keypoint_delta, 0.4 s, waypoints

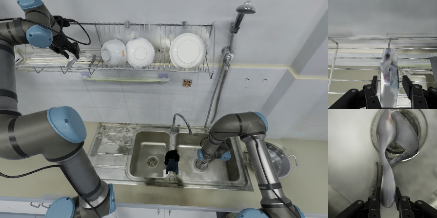R 411 1333 649, 1 100 0, -70 1 72, 29. L -490 472 802, 0 93 38, 100 0 -2, 51. Camera 1162, 0 75 67, 100 0 0

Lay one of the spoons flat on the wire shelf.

R498470502480500520520500480 L500460503496500499504500497
